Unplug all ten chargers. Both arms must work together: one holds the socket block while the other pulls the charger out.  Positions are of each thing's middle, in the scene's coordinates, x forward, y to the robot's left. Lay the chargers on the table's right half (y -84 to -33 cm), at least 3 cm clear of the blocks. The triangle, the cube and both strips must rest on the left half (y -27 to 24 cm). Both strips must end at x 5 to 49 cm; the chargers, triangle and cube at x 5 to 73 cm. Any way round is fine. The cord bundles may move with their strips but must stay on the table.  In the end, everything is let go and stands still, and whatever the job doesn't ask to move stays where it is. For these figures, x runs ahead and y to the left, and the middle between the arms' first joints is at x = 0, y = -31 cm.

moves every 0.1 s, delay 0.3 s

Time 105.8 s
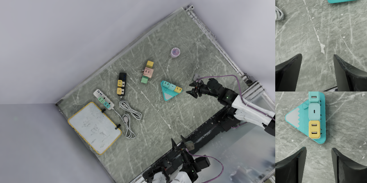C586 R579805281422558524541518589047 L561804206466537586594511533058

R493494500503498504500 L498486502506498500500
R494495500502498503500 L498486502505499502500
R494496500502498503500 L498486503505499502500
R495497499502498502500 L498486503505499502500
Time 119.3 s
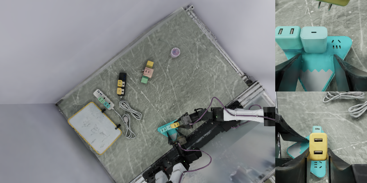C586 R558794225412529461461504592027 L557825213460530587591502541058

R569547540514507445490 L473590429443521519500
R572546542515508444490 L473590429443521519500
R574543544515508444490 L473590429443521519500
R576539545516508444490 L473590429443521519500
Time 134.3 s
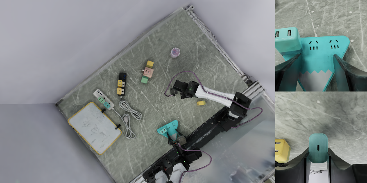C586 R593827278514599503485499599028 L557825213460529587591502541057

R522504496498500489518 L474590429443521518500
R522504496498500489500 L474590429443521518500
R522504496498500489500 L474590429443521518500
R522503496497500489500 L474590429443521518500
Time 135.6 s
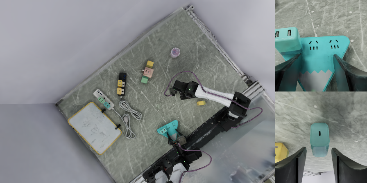C586 R592828278513599504485498599047 L557825213460529587591502541057

R491457444484496519500 L474590429443521518500
R478469427480494527500 L474590429443521518500
R468480418476493534500 L474590429443521518500
R463487415474494537500 L474590429443521518500
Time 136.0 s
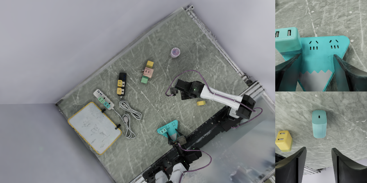C586 R588815276503600504484497599047 L557825213460529587591502541057

R456489417474495540500 L474590429443521518500
R449487419474495542500 L474590429443521518500
R444485422475495543500 L474590429443521518500
R440483425475496543500 L474590429443521518500
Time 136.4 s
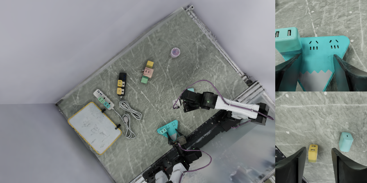C586 R581807258473596488475505597047 L557825213460529587591502541057

R439486436479497535500 L474590429443521518500
R439490446483498528500 L474590429443521518500
R448492463488500518500 L474590429443521518500
R461502476492501510500 L474590429443521518500
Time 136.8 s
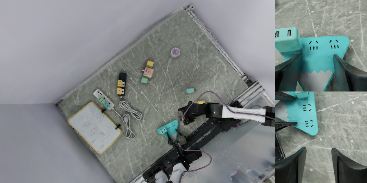C586 R568806235440573468465512593047 L557825213460529587591502541057

R480505488495501503500 L474590429443521518500
R489503494497501501500 L474590429443521518500
R495501497 L474590429443521518500
R497501497 L474590429443521518500
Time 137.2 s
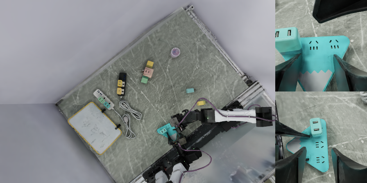C586 R552804221426553458459515590047 L557825213460529587591502541057

R498502497 L474590429443521518500
R498503497 L474590429443521518500
R498503497 L474590429443521518500
R498503497 L474590429443521518500
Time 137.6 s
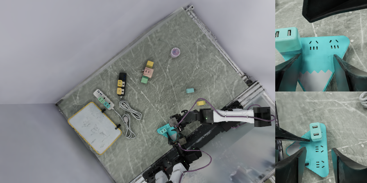C586 R550804221425551457459515590047 L557825213460529587591502541057

R498503497 L474590429443521518500
R498503497 L474590429443521518500
R499503498 L474590429443521518500
R500503499 L474590429443521518500
R500502500 L474590429443521518500
L474590429443521518500
L474590429443521518500
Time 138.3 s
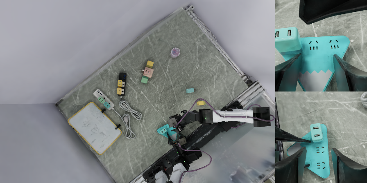C586 R550804220426551457459516590047 L557825213460530587591502541057

R498505498 L474590429443521518500
R495508496500499500500 L474590429443521518500
R490517491500497500500 L474590429443521518500
R486523487500496500500 L474590429443521518500
R485529485500496501500 L474590429443521518500
R485531484500496502500 L474590429443521518500
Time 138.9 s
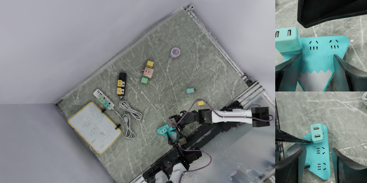C586 R549806219426551457459517590047 L557825213460530587591502541057

R488530487500497503500 L474590429443521518500
R491530490500499503500 L474590429443521518500
R495525493 L474590429443521518500
R499522496 L474590429443521518500
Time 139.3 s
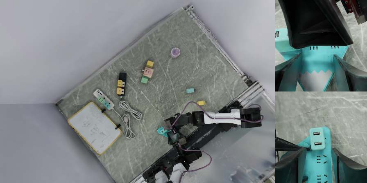C586 R546815215429553454456518588047 L557825213460530587591502541057

R504517497 L474590429443521518500
R508514498 L474590429443521518500
R510513498500499497465 L474590429443521518500
R511513499500499496465 L474590429443521518500
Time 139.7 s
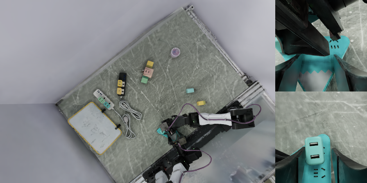C586 R541821213427550454455515588047 L557825213460530587591502541057

R511513500501499496475 L474590429443521518500
R509514505502501496487 L474590429443521518500
R509514505502501497487 L474590429443521518500
R509513505502501496487 L474590429443521518500
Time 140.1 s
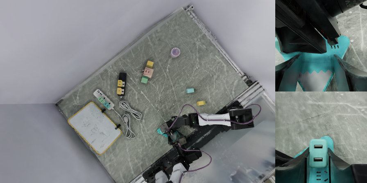C586 R541821211427548452454516587027 L557825213460529587591502541057

R509513505502501496490 L474590429443521518500
R509513504502501496490 L474590429443521518500
R509513504501500496490 L474590429443521518500
R509513504501500496490 L474590429443521518500
R494477506500501508490 L474590429443521518500
R479440509499502519490 L474590429443521518500
R475427510499502524490 L474590429443521518500
R471414509499502528490 L474590429443521519500
R468402510498502533490 L474590429443521518500
R465389510498502537490 L473591429443521518500
R462378511497502541490 L473591429443520518500
R460366512497502546490 L473591429443520517500
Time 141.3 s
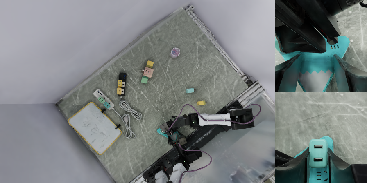C586 R541821211427549452454516587027 L557825213460529587591503541057

R461370512497502545490 L473591429443520517500
R471398509498502537490 L474591429443520517500
R492453507500501517490 L473591429443520517500
R500490507501501505490 L473591430443520517500
